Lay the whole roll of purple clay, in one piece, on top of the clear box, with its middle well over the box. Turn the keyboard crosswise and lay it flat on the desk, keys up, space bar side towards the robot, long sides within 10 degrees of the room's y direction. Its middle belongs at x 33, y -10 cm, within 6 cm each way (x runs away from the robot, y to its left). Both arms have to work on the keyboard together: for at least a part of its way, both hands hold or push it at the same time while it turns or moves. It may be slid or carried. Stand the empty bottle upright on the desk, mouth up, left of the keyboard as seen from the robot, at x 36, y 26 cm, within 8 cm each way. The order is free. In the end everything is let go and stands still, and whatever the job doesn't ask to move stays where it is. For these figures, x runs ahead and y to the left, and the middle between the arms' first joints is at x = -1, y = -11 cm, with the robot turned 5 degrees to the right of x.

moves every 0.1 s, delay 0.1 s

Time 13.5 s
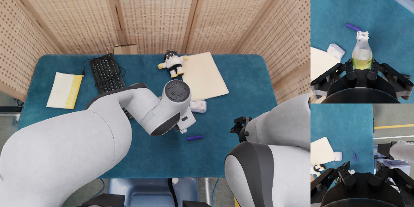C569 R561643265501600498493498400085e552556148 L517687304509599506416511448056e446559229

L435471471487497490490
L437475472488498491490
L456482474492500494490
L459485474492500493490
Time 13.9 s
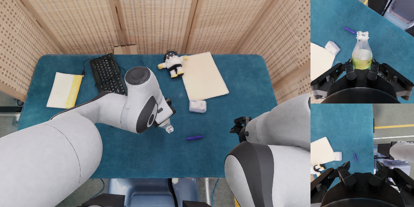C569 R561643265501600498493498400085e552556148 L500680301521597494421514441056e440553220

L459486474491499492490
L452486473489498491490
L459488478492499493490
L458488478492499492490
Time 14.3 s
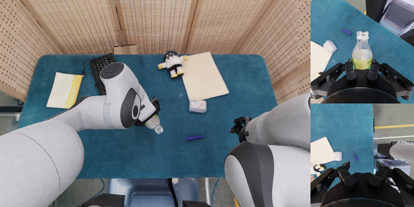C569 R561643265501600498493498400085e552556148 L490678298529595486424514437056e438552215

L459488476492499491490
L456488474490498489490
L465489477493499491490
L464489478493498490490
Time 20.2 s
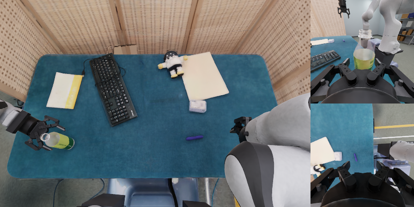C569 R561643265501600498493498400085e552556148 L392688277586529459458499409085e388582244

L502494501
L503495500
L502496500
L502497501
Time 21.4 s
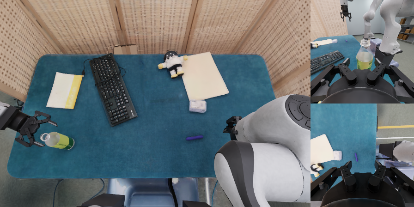C569 R559651268501600499497499400073e553554154 L385680281587534463461500408085e388579240

R484548518500493501494 L479480522498492514500
R483550519500493501491 L484483524498491515500
R483550519500493502491 L488487524498491516500
R483550519500493502493 L490492524498490517500
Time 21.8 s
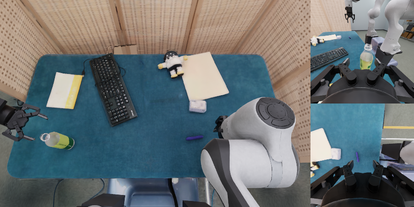C569 R555664273502600500502500400060e554550165 L380672287585543470468495405085e390575238

R483551519499493502492 L493494525498490517500
R484552519499493502492 L495496524498490518500
R484552518499493502492 L497496523499490518500
R485553518500494502495 L499497521499490518500
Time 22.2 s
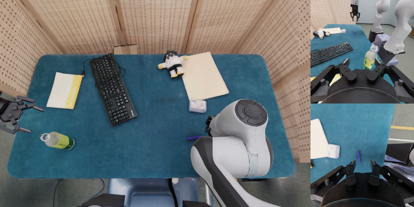C569 R551677277501600500508500400048e554549180 L377668294580555476477491403085e393571235

R486553517500494501495 L501497520499490517500
R487550516500495501500 L501497518499490516500
R490539514499496501500 L501500512499492513500
R493535512499497501500 L501501510499492511500
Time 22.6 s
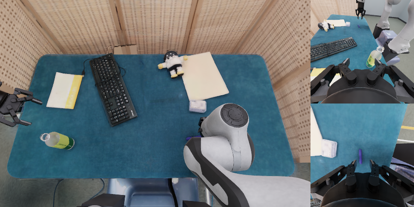C569 R548691280501600500512500401043e554549194 L377665301573565482486488402085e398567233

R496530510500497500500 L500502508499493510500
R497527509 L499503508499493510500
R497525507 L500504507499494509500
R498522506 L500504506499495508500
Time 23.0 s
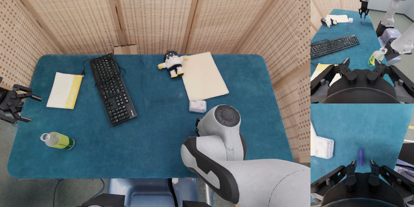C569 R547698282500600500513500401043e553551204 L377664304569571485492487401085e401565232

R498519506 L500504504500496507500
R498517506 L499505504500496507500
R498515506 L498505503499496507500
R498515506 L498505503499496507500
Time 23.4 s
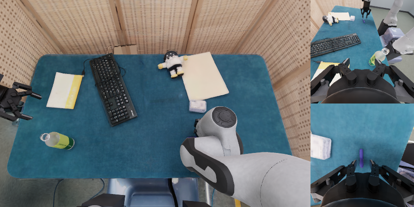C569 R546703282500600500514500401043e553553209 L377663305567573487494487401085e402563231

R498515506 L499505503499496507500
R499512505 L499506501499497506500
R499509505 L499506500499497505500
R499507505 L498507499499498504500
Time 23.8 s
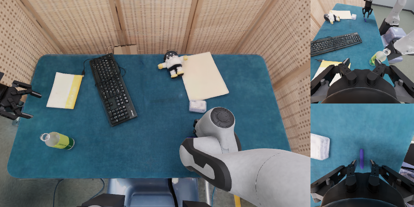C569 R546705282500600499514499401043e553554212 L378662307565575488497487401085e403563230

R499505505 L498507499499498504500
R499505504 L498507499499498504500
R499505504 L499506499499499504500
R500505503 L500503498
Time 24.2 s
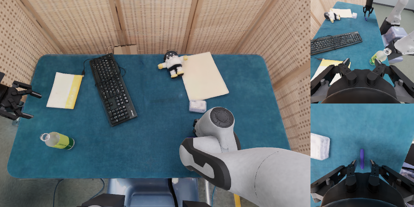C569 R546706283500600500515500401043e553554213 L377663307564576489498487401085e404562230

R500504502 L499501498
R500502501 L499500498
L498500498
hold
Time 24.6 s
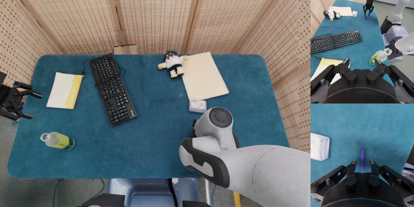C569 R546707283501600500515500401043e553555214 L377664306562577489499486401085e405562230

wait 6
R500501501
R501504502
R501506502
R501509503
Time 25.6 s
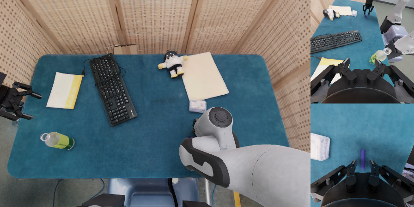C569 R546707284501600500515500401043e553555215 L377664306562578489499486401085e405562230

R500512503
R500512504
R500513504
R499514504
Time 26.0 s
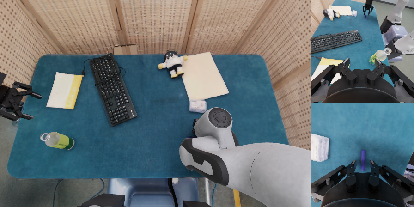C569 R546709284501600500515500401043e553556216 L377664306562578489499486401085e405562230

R499513503
R499513502
R500513502
R500512502
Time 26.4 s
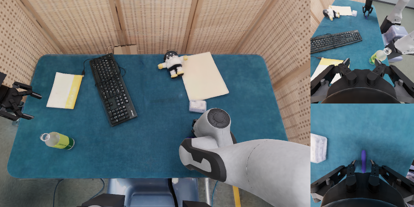C569 R546711284501600500515500401043e553557219 L377664306562578489499486401085e405562230

R500513502
R500513502
R499512502
R499513502
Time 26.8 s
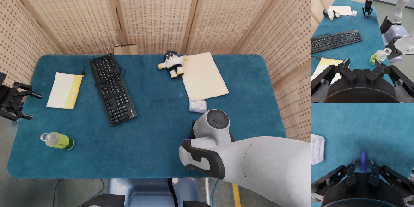C569 R546714284501600500515500401043e553558221 L377664306562577488499486401085e405562230

R499513502
R500500500
hold
R500499499
hold
R500499499500500500460
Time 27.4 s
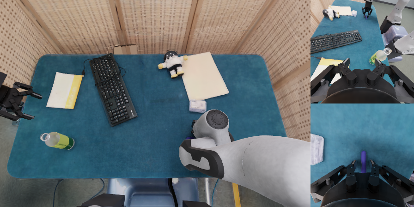C569 R546714284501600500515500401043e553558222 L377664306562577488499486401085e405562230

R500499499500500500460
R500500499500500500460
R500499498500500500470
R500500498500500500479
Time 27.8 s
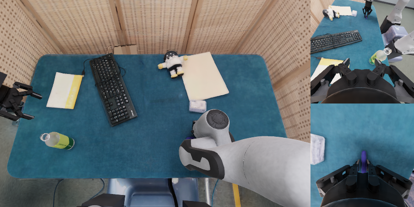C569 R546714285501600501515501401017e553558221 L377664306562577488499486401085e405562230

R500500498500500500486
R500500498500500500486
R500500498500500500486
R500500498
R500500498
R500500498
R500500498
R500500498
R500500498
R500500498
R500500498
R500500498
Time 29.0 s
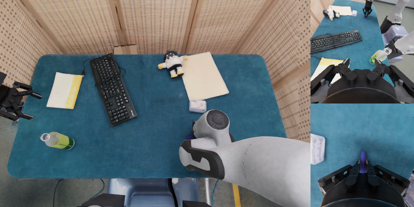C569 R546714284501600501515501401014e553558221 L377664306562577488499486401085e405562230

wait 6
R500493500
R500485500
R500466503
R501448506
R503442524
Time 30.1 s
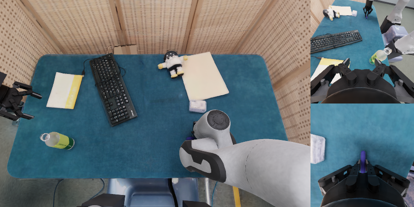C569 R547711284501600501515500401014e553557218 L377664306562577488499486401085e405562230

R506442541500500501490
R508457552
R508474557
R508489555497499503490
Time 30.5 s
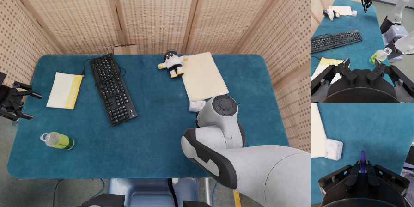C569 R548696293503600502513502401014e554553209 L377664306562577488499486401085e405562230

R507500555497499503490
R507505557496499503490
R507507558497499503490
R506509557497498503490
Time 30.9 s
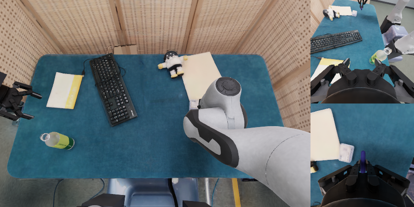C569 R551693306503600502512502401014e554555215 L377664306562577488499486401085e405562230

R506510554497498503490
R505511548497498503490
R503509538497498503490
R502512530498498503490
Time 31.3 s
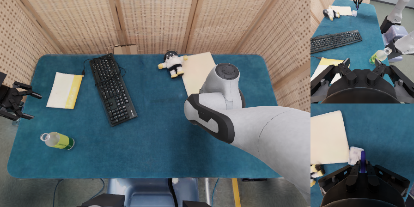C569 R553695318503600501512501401014e555560225 L377664306562577488499486401085e405562230

R501514523498498503490
R500515519498498503490
R500514517498498503490
R500511516499498503490
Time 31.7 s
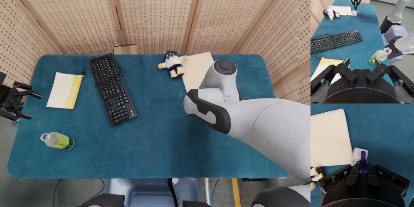C569 R554698322502600500512499401014e555563230 L377664306562577488499486401085e405562230

R501509514499498503490
R501509513500498503490
R500510512500498503490
R500510512500498503490
